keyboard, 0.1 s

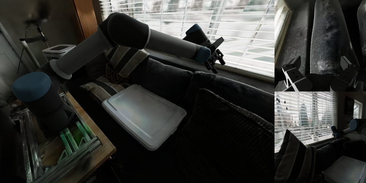R 493 323 634, 61 70 -37, -73 30 -62, 85. Camera 439, -3 60 80, 100 5 0

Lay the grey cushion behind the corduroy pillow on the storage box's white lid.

-
